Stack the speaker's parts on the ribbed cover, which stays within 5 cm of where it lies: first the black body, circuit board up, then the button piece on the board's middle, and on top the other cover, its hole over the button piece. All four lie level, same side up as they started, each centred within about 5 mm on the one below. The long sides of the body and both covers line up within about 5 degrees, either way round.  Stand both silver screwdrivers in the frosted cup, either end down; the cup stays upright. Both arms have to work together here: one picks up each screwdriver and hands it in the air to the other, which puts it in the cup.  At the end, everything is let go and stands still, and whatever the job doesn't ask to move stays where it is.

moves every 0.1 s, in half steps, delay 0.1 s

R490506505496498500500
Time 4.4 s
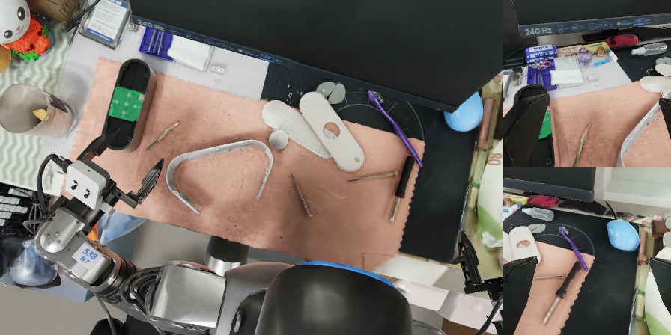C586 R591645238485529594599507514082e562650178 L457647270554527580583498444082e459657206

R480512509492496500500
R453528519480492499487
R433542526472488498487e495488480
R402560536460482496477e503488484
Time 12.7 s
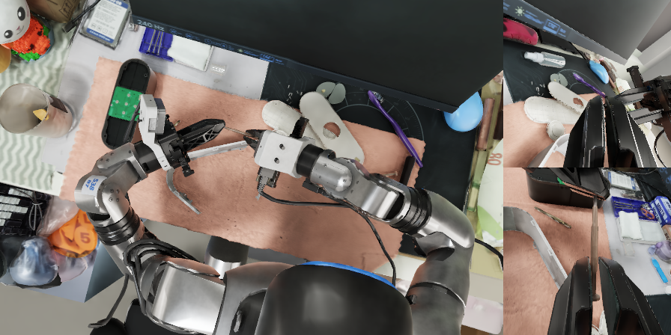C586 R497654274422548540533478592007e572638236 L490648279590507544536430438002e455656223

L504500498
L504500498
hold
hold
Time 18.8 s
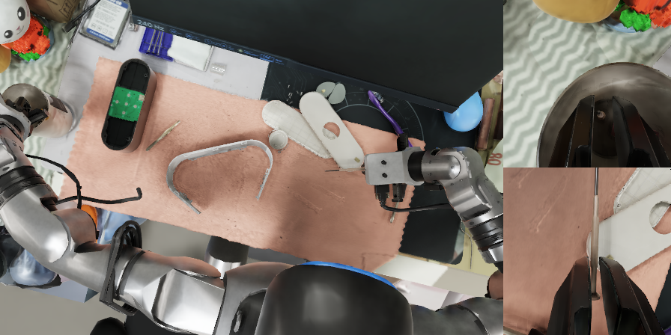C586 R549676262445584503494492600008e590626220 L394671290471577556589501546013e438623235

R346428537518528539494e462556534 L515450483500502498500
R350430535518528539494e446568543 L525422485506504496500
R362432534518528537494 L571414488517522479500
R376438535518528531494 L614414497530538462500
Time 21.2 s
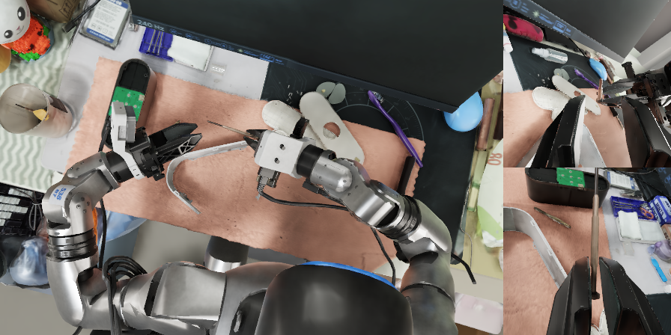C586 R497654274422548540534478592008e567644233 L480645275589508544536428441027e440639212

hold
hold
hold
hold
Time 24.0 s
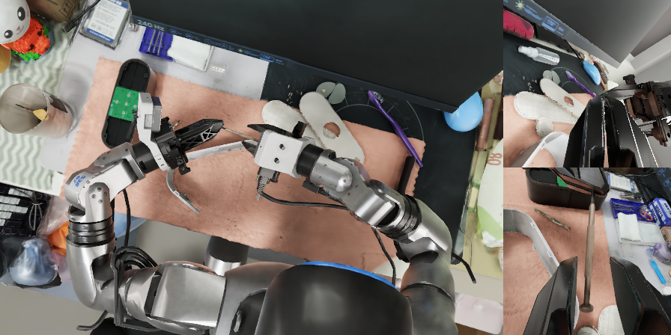C586 R497653274421547540533478592024e567644233 L489646278590506543532423445002e443644217

R520494491 L473488510
R547500485492510496509 L437482512499486512498
R571514484485518491509 L406482509497474524498
R599540484473532486522 L370482509496454542498e480458467
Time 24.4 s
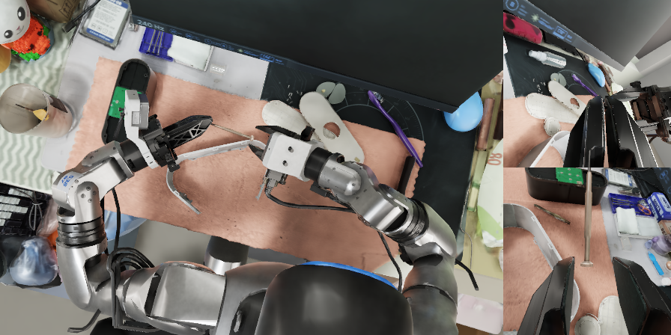C586 R504654272425551542538481591032e570645230 L481645280586513549540424449002e441640215

R616560489467544480518 L348482513497442554498e486460463
R630574491461552476522 L334482510495434560498
R634576490458552474514 L330484508496432562498
R630574491459550476513 L328482508498432564498
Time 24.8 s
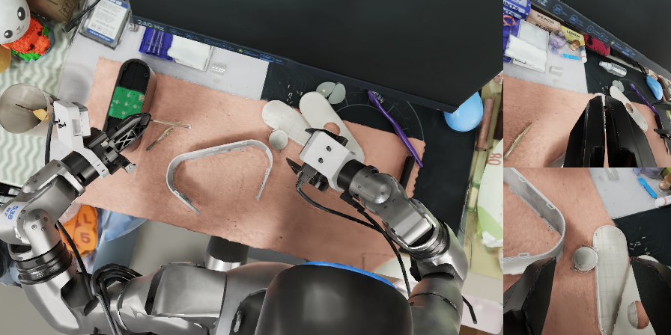C586 R525666271445569547560493579061e575646223 L454643281555539574577443473002e438633210

R622572491461548478507 L324482508496432566498
R604562492467542480507 L328484506494432564498
R588552491473534484500 L332484504494434562498
R564536492481524487500 L356484500497444554498
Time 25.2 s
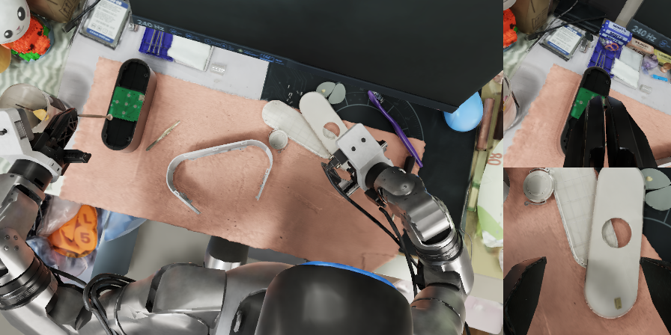C586 R541675270463582544576500565070e577646219 L429641282513554584596472504002e437628208

R548526493485516491500 L376486499497452546498
R528514496492510494500e514488497 L410488497498464532498
R518510497496506496500 L436492498497474522498
R502504496 L464496496499486514498
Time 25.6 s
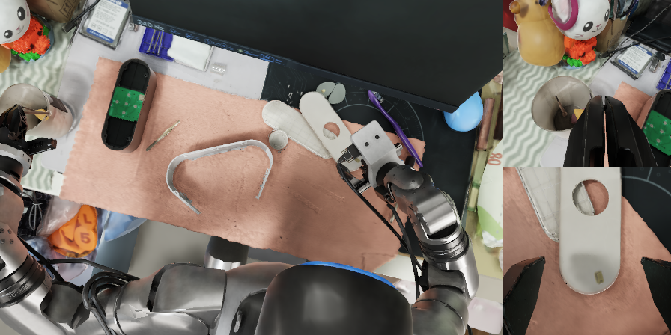C586 R548679269471587541582500557071e578646218 L411640282480554582596494528002e436626209

L478496497498492508498
R504502496 L486496499498496506498
R504502496 L488496499498496504498
R504502498 L490496497498496504498
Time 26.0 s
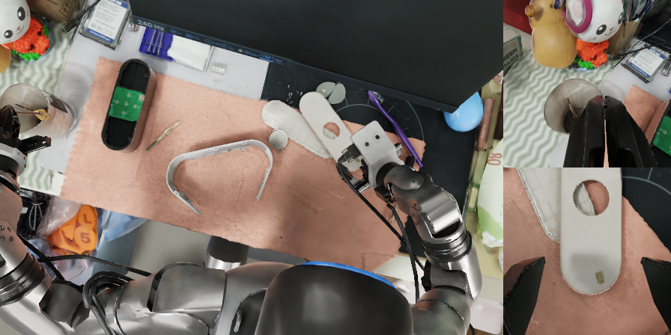C586 R548679269471586541582501557071e579645218 L409639282475554581595497531002e436626209

R504502498 L490498497
L492498498
L494496498
L496498498
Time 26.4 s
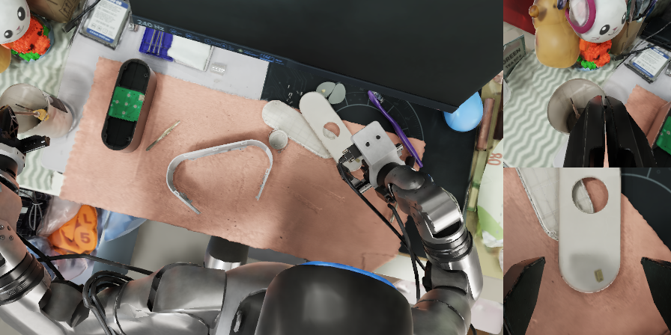C586 R549679269471587541582500557071e579645218 L408639282474554580595499532002e436626209

hold
hold
hold
R496510502 L488500501498500500498
R494520506 L480500503496500498498
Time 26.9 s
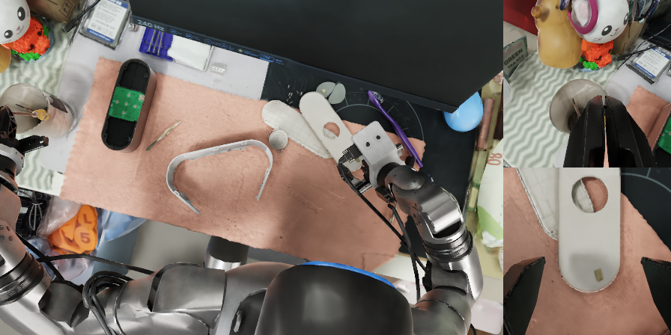C586 R548680269471587540582501557071e579645218 L407639281473554579595499533002e435624211

R493538510 L454506509488500495498
R493548512 L433514514482500493498
R495542510 L437560520469498490498
R494528506 L451604519463496486498
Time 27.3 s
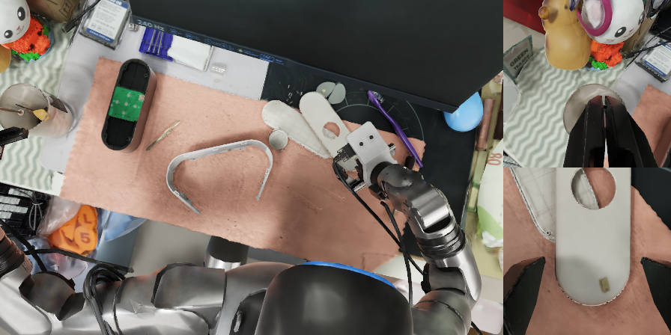C586 R548687270472587540583501556071e579646217 L399641285476563574595501531002e435618218

R496514504 L473622514465496486498
R496504504 L478620505469494490498
R498500504502500500480 L488604493480494493498
R498500502500500500480 L487588483486496499498
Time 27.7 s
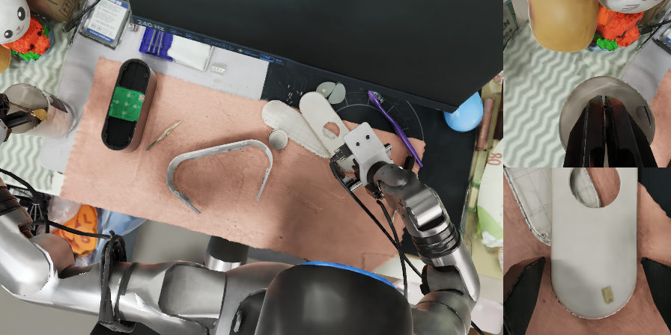C586 R547689270472587540583500556063e579646217 L396658290480574564595498532002e436616229

R498500502500500500488e506492506 L491566478490498501498
R498500502500500500492e506492506 L496538492
R496500500500500500492 L496518494
R498500500500500500492 L498510498
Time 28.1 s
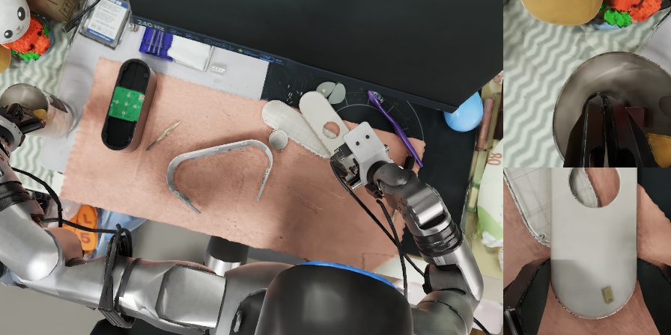C586 R547689271472587541582500557059e579645217 L396667288480577561594499533002e436619231

R502490498 L500504498498500500514
R502480496 L500502500498500500512
R503462480500494500490 L500502498498500500509
R504446468504486500490
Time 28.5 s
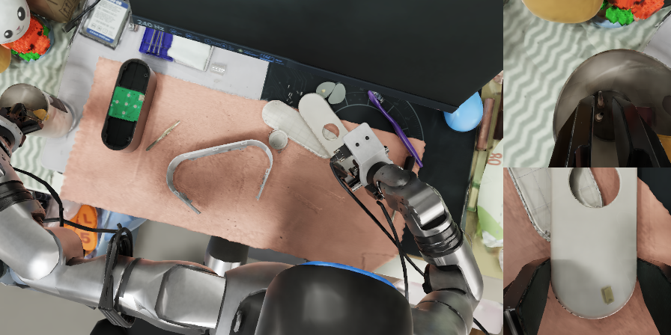C586 R547687269471588539582501557059e581644216 L395667288479577560594499533013e436619231

R498460430504464500490 L502492494
R490478396502446502490e564430434 L503482490
R480496393502440504490e556424431 L519454487504504498500
R468500404502444508490 L531428488508506498500
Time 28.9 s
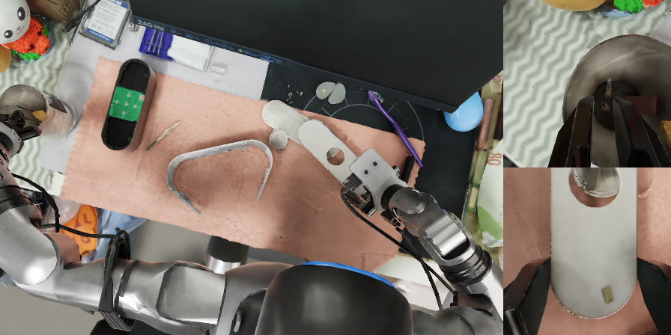C586 R549683253465589530565501576059e588636208 L395666283478580556594503533014e435618227

R475518445504464508490 L581424507514524495528
R485532475506480504490 L622426535524542495528
R492532496504492504490 L644460538522554499536
R500526498 L648488534518558501522
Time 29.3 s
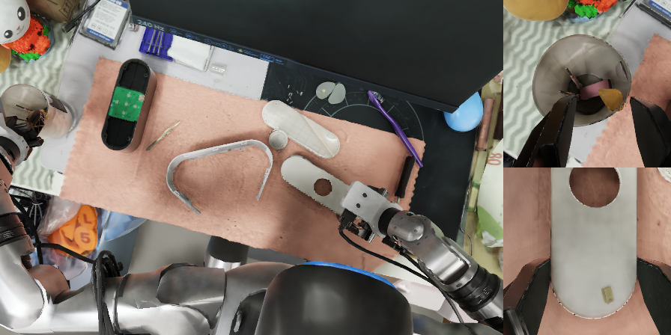C586 R546686245458587525553501585059e591631203 L408658283489577563598499518045e434615219

R500512500500500500514 L636524528514554501519e501538484
R500506500500502500514 L622546525512550499510e502540496
R500502500500502500510 L591552515508538502509
L573552508504532502505
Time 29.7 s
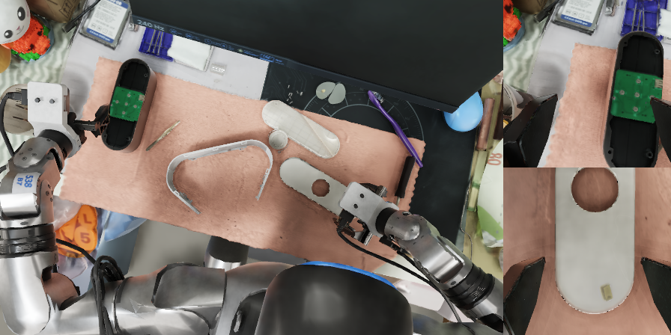C586 R546688245457587525552501585071e591632202 L431662289510571569599499487071e434621215

L548534505504520500500
L532522504504514500500
L516508503504506500500
L508502504
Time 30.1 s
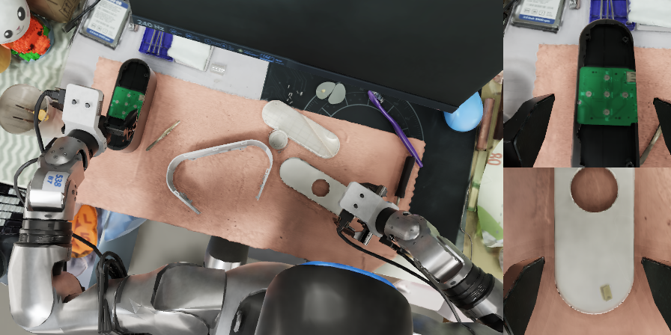C586 R546688246457587525552501585072e591632202 L439668290518571568597500474074e435623216

L504498502
L502496502
L500494504
L500494504
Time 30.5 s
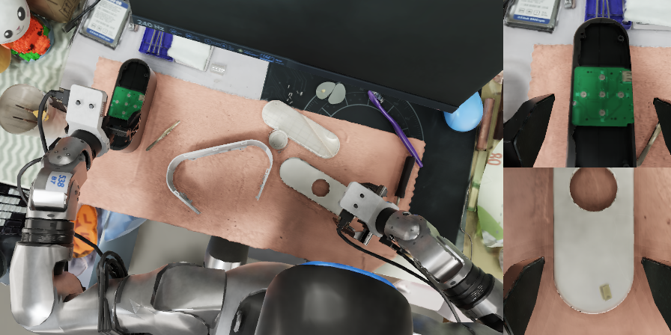C586 R546688245457587525552501585072e591632202 L440669290519571568596499474074e435623216

L500494504
L500496502
L500496502
hold
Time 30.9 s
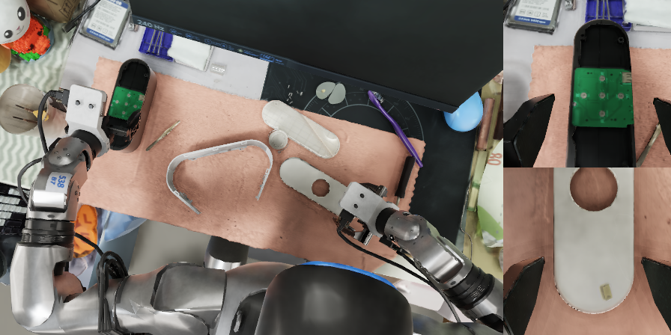C586 R546688245457587525552501585072e591632202 L440669290519570569597499474074e435623216

hold
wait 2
R500488500
R500476500
R479460521504492502494
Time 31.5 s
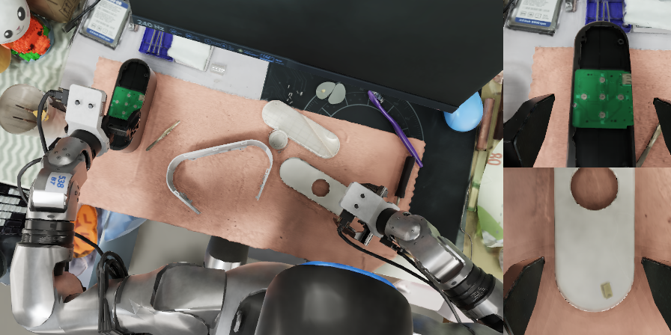C586 R546687245457587525553502585072e590633204 L440668290519570569597500474074e435624216

R458454542508484506494
R426466572513474509485
R405484586513468511488
R401498594513466509488
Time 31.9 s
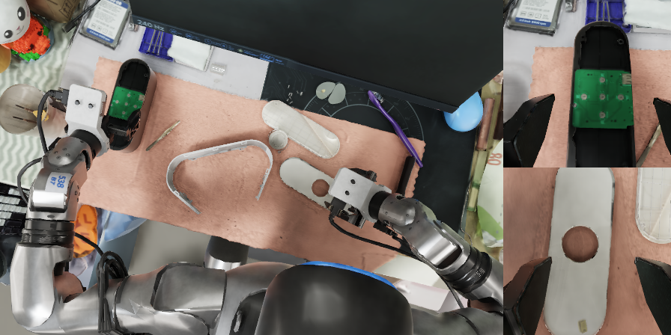C586 R536680255450582526542497591059e588634213 L440668290519570569597500474074e435624216

R413504593514468507493
R428504580512472507494
R440502570512476505500
R459500550510484503500
